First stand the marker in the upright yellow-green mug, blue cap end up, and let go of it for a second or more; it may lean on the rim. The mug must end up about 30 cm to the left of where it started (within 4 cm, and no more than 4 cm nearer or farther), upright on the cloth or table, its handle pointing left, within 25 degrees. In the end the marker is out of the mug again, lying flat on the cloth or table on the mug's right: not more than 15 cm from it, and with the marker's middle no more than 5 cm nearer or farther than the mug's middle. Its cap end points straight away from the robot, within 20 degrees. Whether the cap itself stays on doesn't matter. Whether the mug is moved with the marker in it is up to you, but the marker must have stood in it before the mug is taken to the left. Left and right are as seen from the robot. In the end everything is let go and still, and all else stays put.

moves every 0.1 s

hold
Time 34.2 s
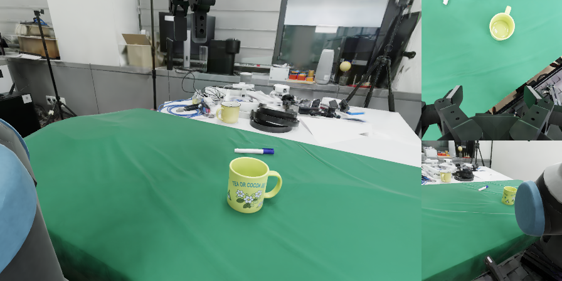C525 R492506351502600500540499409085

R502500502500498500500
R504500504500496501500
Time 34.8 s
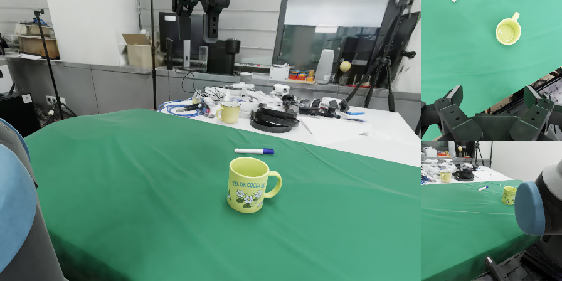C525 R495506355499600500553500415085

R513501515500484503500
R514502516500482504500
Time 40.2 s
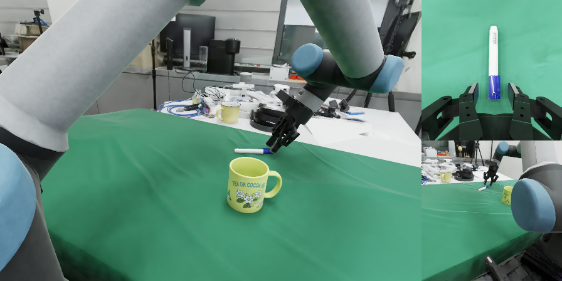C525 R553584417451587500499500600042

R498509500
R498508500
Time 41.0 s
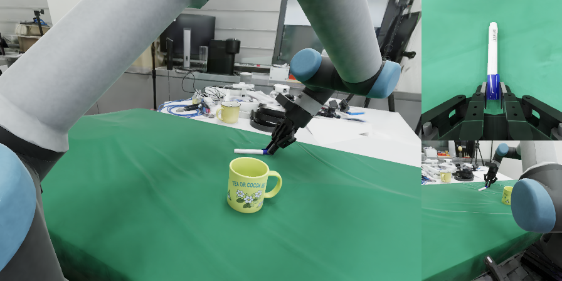C525 R553586417451587500500500600016

R499492501500500500484
R500487501
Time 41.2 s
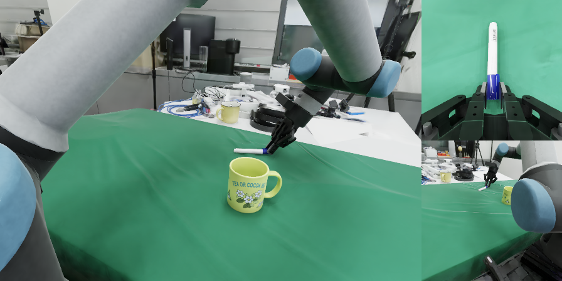C525 R552585417450587499500500600016

R500482501
R501483501
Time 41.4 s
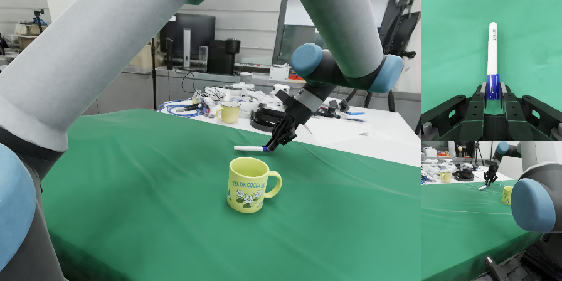C525 R552583417450587499500500600016

R501488501
R501493501
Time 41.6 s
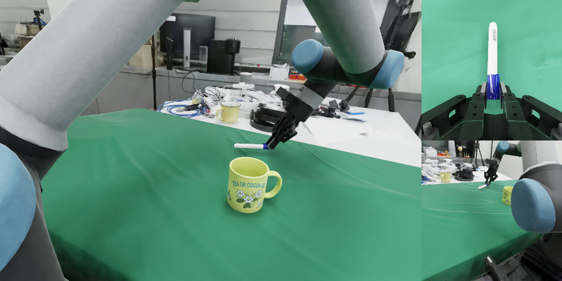C525 R552581417450587499500501600016

R501496502
R501496502
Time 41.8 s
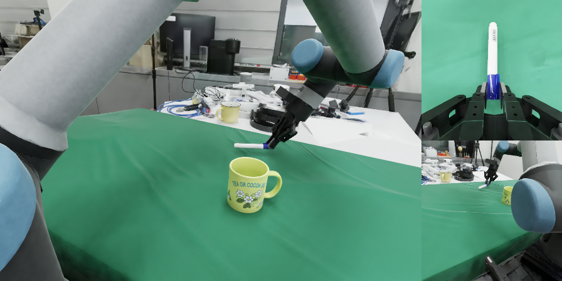C525 R552581417450587499500500600016

R501497501
R501497501
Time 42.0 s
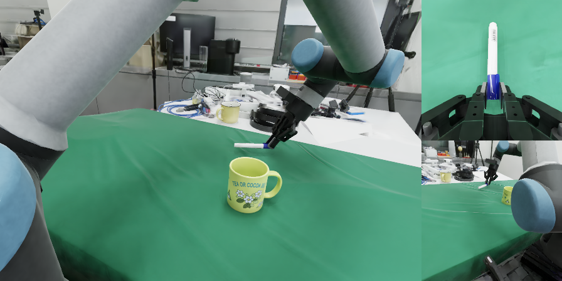C525 R552581417450587500500500600016

R501498501
hold
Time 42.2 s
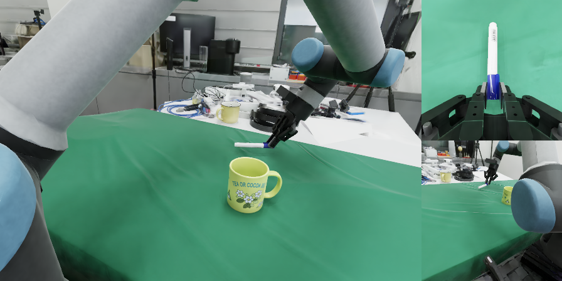C525 R552580417450587500500500600016

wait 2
R501496497
R503487489500501496490
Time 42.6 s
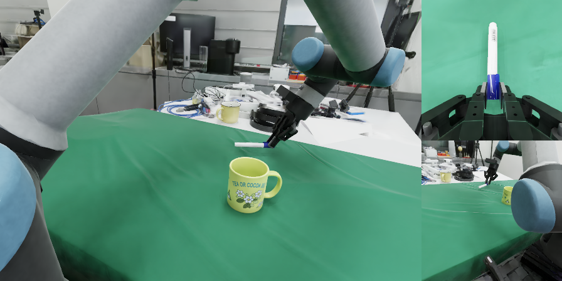C525 R553580417451587500500500600016

R505475476499502492490
R506464462498504487490
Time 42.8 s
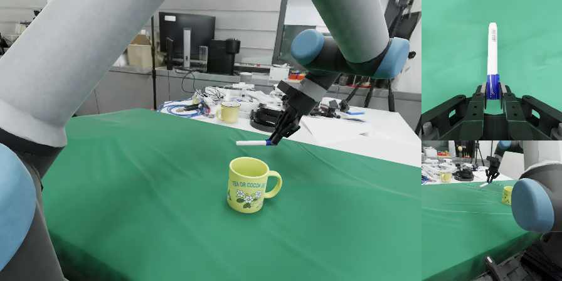C525 R553574412456590500501501600016

R505456450497506484490
R502451439496508481490
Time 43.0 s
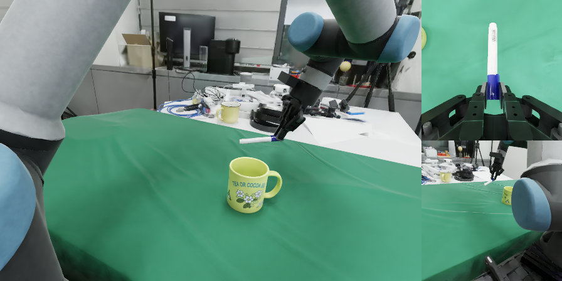C525 R554566403466594500505502600016

R498449431496509479490
R493451426496510478490
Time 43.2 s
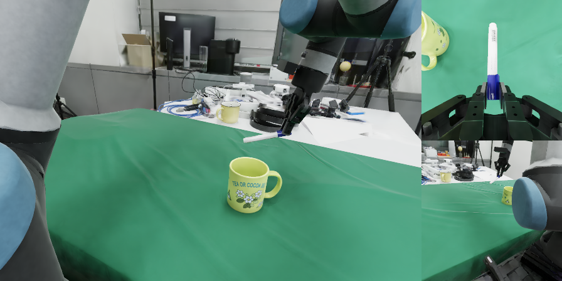C525 R553557391479598499511503599016

R488455424497510478490
R484462425497511479490
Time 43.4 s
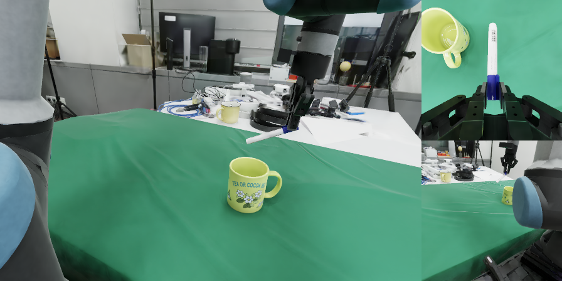C525 R552550380490599498516503599016

R481469429497511480490
R480477436497511482490
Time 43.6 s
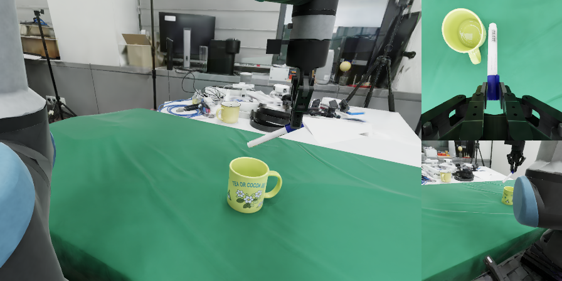C525 R548543364506600496525502597016

R481484446497510484490
R484490458498508488490
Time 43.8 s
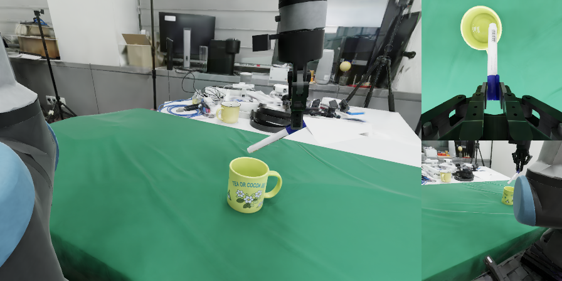C525 R544540355515599494530501595016

R490495474499505493490
R496499487500503497490
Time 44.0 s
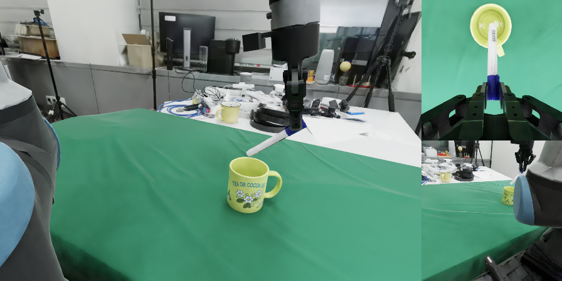C525 R542538351519598494533500594016

R500502496
R500503498
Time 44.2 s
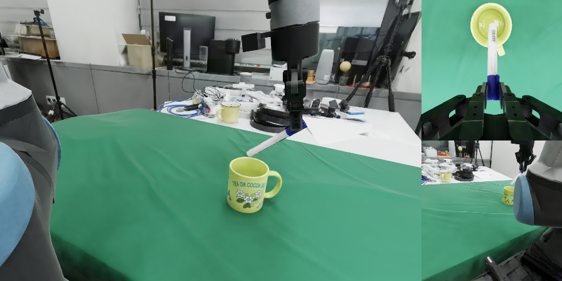C525 R542538351520598494534499594016

R500503498
R500502498
R500502498
R500502499
hold
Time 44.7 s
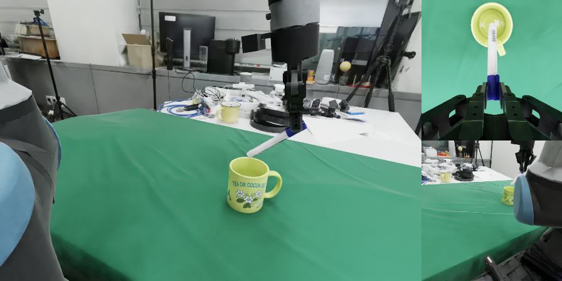C525 R542539350520598493534499594016

hold
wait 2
R497505500498500498490
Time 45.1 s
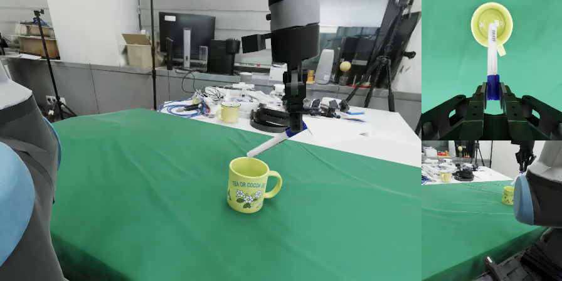C525 R542539350520598493534500594016

R494510502497500495490
R492514503497500493490
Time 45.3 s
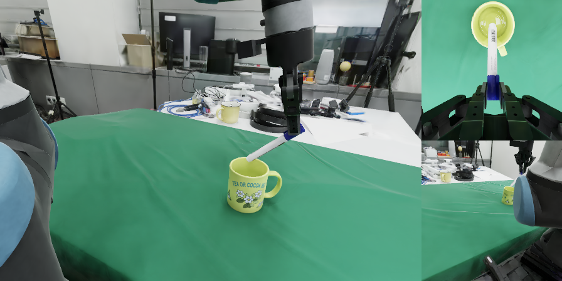C525 R541541350523597491534500594016

R494511503498499494490
R494511503498499494490
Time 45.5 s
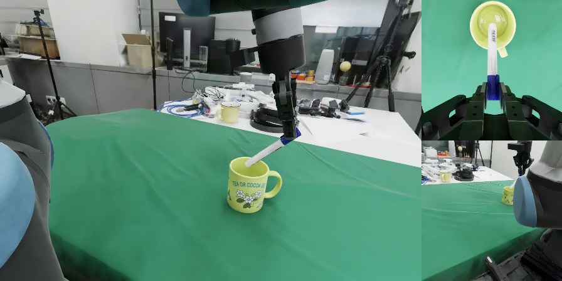C525 R540543351527596490534500594016

R494511503498499494490
R492514504498500493490
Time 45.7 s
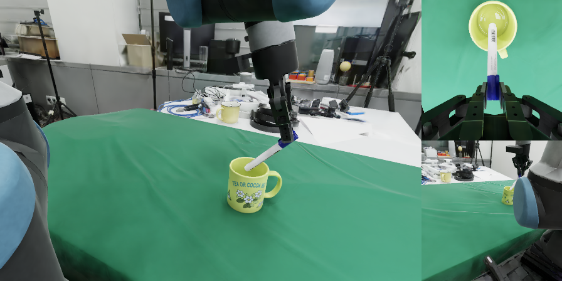C525 R539545351531594489534500594016

R494510503498500495490
R493510503498500494490
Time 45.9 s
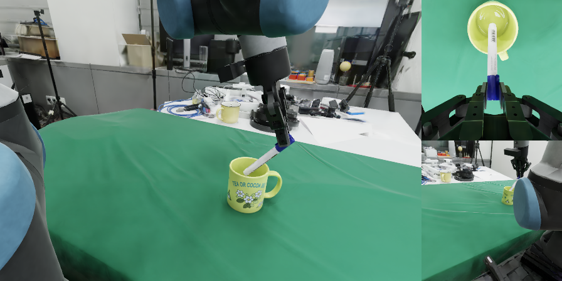C525 R538547351534593488534500594016

R493511503497499494490
R491514504497499492490
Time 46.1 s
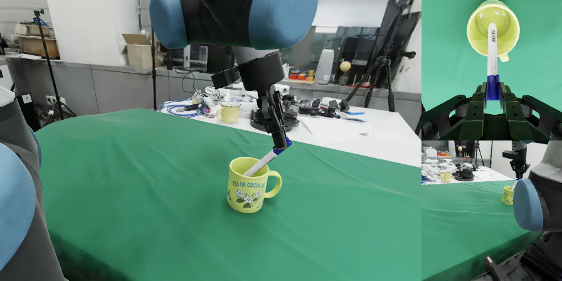C525 R537549352539591486534500594016

R491514505497500492490
R492511504498500493490
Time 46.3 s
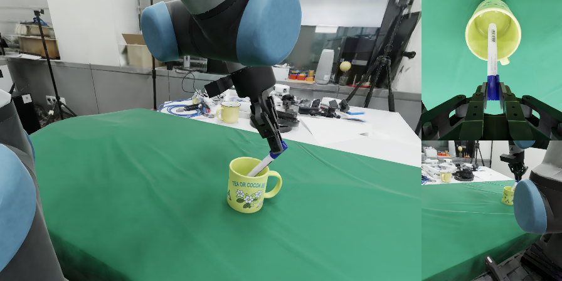C525 R536552352543589484534500594016

R493511504498500495490
R493512503498499496490
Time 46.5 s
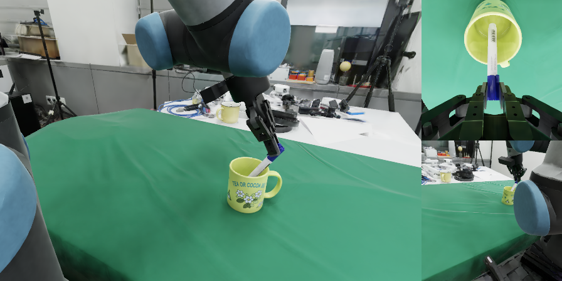C525 R535554353546587483534500594016

R493513503498500495490
R494512503498499495490
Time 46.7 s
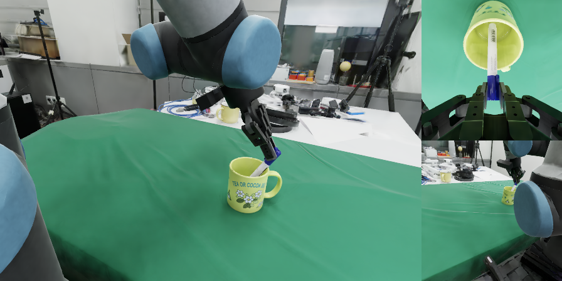C525 R534556353549586482534500594016

R495510503499500496490
R495510503499499497490
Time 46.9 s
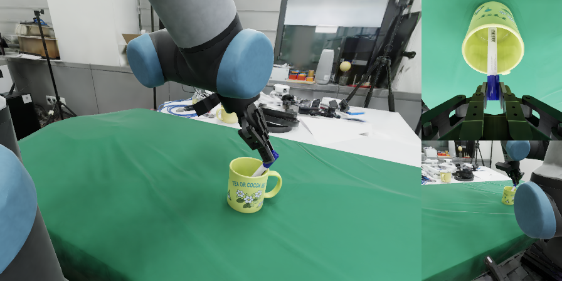C525 R533558353551584482534500594016

R496506502
R497505502
